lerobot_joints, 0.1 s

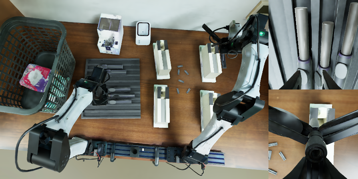R joints -18 129 134 -72 -10 -18, 510 -379 211, 43 4 -90, 5 -100 -1, 19. L joints -13 84 51 -50 2 -108, 252 188 79, 11 -6 -99, 99 9 10, 24. Camera 51 20 897, 30 2 -95, 7 -100 1
{"right_j1.pos": -18.1, "right_j2.pos": 128.6, "right_j3.pos": 134.3, "right_j4.pos": -72.1, "right_j5.pos": -9.5, "right_j6.pos": -17.6, "right_grip.pos": 19, "left_j1.pos": -12.6, "left_j2.pos": 83.6, "left_j3.pos": 51.0, "left_j4.pos": -50.0, "left_j5.pos": 2.0, "left_j6.pos": -108.0, "left_grip.pos": 24}

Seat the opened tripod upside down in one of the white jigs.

{"right_j1.pos": -18.6, "right_j2.pos": 129.4, "right_j3.pos": 134.2, "right_j4.pos": -71.6, "right_j5.pos": -7.4, "right_j6.pos": -16.8, "right_grip.pos": 0, "left_j1.pos": -12.9, "left_j2.pos": 84.1, "left_j3.pos": 49.3, "left_j4.pos": -49.5, "left_j5.pos": -0.4, "left_j6.pos": -108.1, "left_grip.pos": 24}
